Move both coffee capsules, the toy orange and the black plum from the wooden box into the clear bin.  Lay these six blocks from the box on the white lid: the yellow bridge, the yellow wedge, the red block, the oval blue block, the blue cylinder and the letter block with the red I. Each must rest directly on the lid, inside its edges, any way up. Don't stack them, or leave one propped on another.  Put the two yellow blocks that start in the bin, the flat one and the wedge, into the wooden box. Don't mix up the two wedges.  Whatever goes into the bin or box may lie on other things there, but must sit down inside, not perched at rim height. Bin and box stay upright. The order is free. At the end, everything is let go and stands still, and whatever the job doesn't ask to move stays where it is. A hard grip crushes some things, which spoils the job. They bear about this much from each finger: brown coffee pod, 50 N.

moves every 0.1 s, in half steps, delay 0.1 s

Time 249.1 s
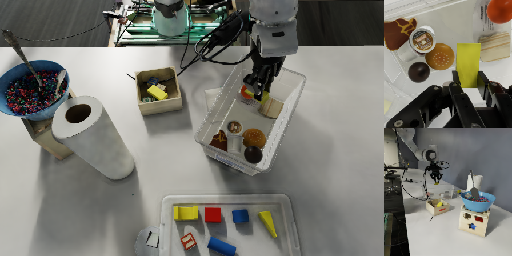C562 R538635345511598485569504573028e481528455

R405492551498480514490
R403496551498480514490
R405498551500478516490
R403500551500476516490
R404502549502476517490
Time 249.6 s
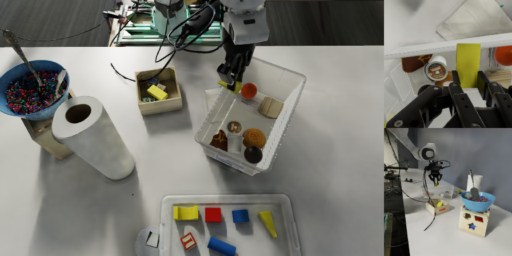C562 R521634354504599486558509581028e480525467

R405504547502474517490
R406506547502474517490
R405508545502474517490
R405510545502474517490
R403514544502474517490
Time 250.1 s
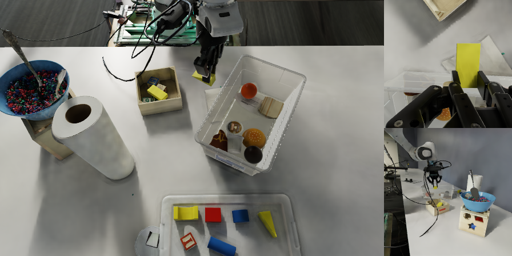C562 R504637362498599488544512589028e479524476

R402516542501474519490
R404522540501474519490
R407526537501476519490
R410530534502476517490
R416542527500478515490
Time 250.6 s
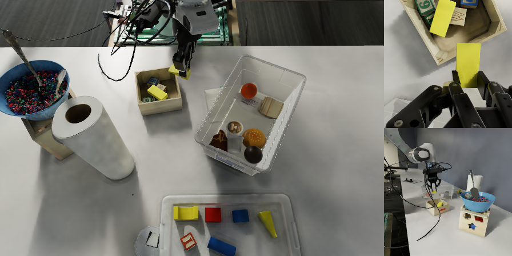C562 R489641370490599491531512594028e479524482

R422552520499478512490
R434554515497480512490
R452556508497484510490
R469554500496486507490
R481552493497488505490
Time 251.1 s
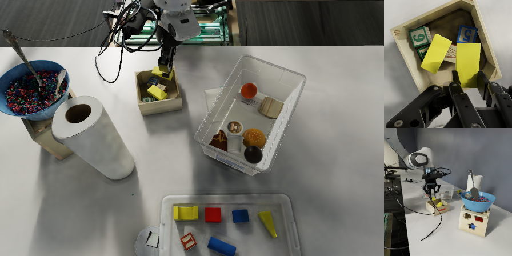C562 R476650377484598492519511597028e478524483

R489540487497492503490
R495536482498494501490
R497532479496496501490
R500532477496496501490
R499532479
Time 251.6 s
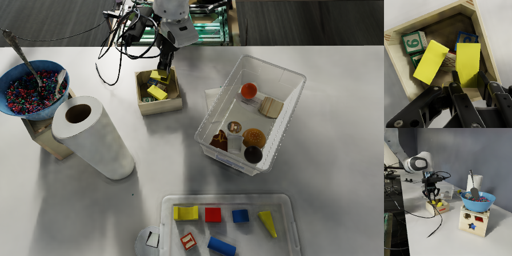C562 R474656378484598491516511598028e478524480

R501526480
R503524480
R503524480
R503526480
R505524483
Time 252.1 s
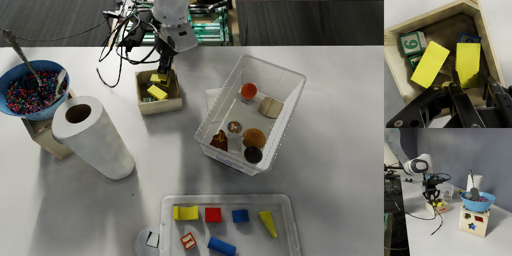C562 R474659377484598491515511598028e477524477

R505520483
R504520485
R504520486
R504520486
R504520486498500501514
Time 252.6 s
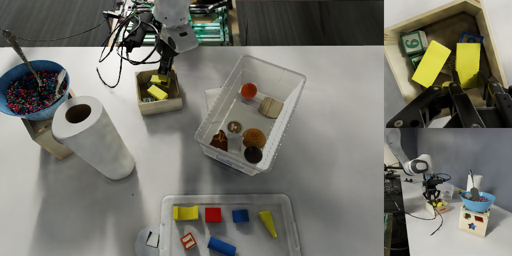C562 R474659376483598490515513598028e477524476

R503520490498500499510
R502518492500500500510
R501516490
R503508488
R503498488
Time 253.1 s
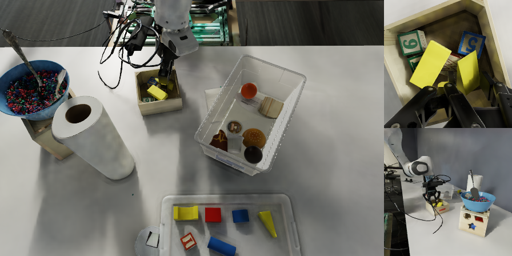C562 R474662376483598490515512598038e477524474

R503492488
R502490492
R501492496
R500496500
R499498504
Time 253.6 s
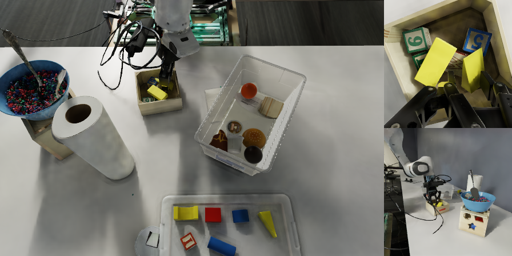C562 R474662375484598489515513598038e477524472

R499498504
R499498504
R499498504
R499498504
R499498504
R499498504
R499498504
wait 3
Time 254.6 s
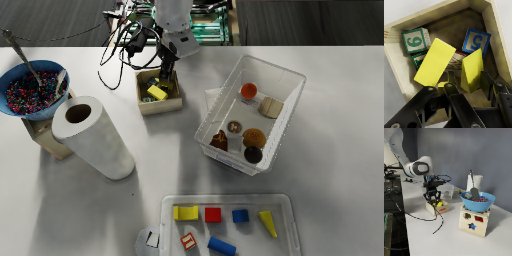C562 R474662375483598490515513598038e477524473

hold
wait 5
R503478503
R507454506
R509430506
R510412509
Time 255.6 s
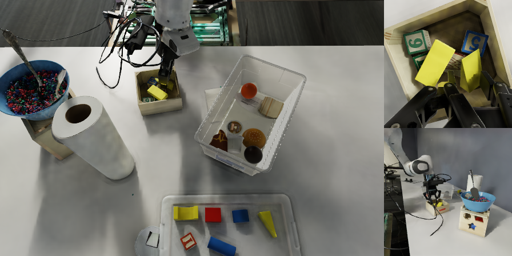C562 R474658375482598490516513598038e477524478

R505394528499498498540
R502380548499498496540
R500374570499498496540
R500370585497496495536
R503392588497496495527
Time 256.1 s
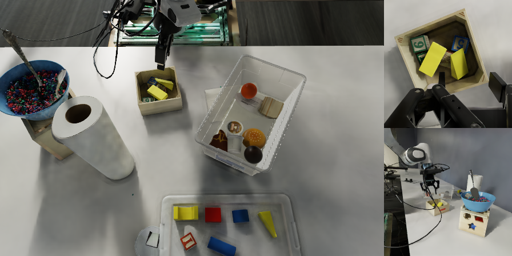C562 R474637382480598491517512598070e478527497

R504416586496496493517
R504456563498496493508
R504484538498494491500
R505504518500494492500
R509512506502494492500
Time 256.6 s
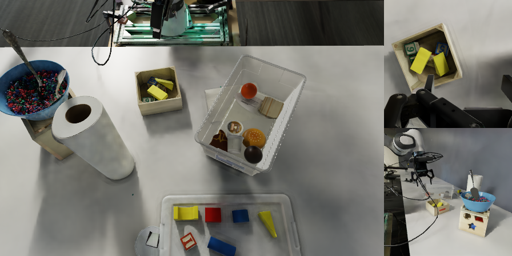C562 R473624393479597489517515597087e478533517

R510514503502496492500
R510512501502496492500
R509510498502496492500
R505508495500498494500
R503504495
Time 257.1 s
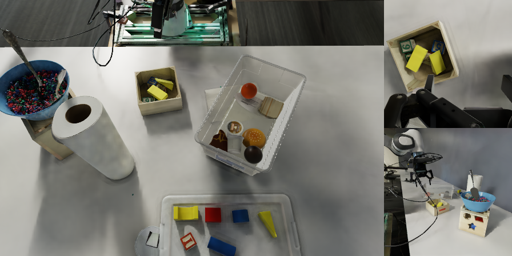C562 R474626394483598490516513598087e477534518

R502504494
R502502492
R502502494
R501500496
hold
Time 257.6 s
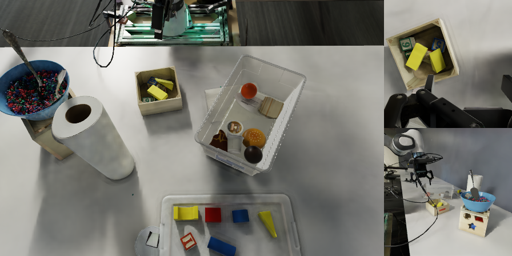C562 R474626393484598490516513598087e477534517

hold
hold
hold
hold
hold
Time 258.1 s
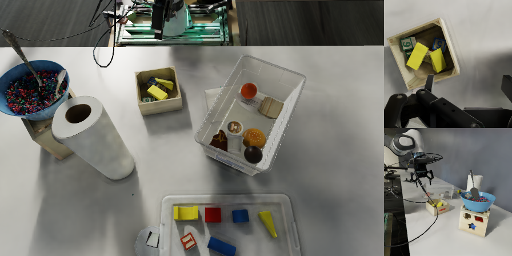C562 R474626393484598489515513598087e477534517

hold
hold
hold
hold
hold
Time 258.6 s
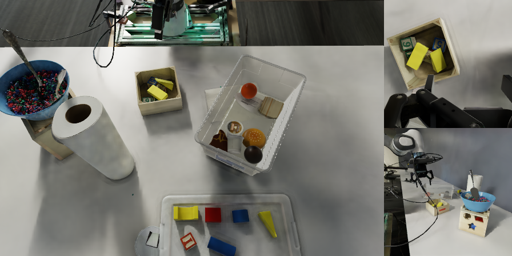C562 R474626393484598489515513598087e477534517

hold
hold
hold
hold
hold
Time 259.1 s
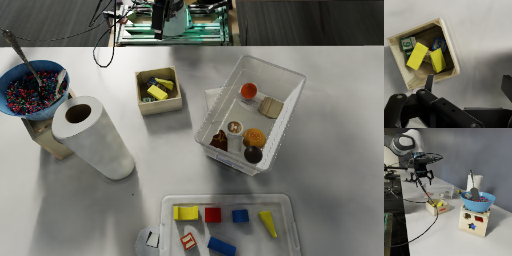C562 R474626393484598489515513598087e477534517

done
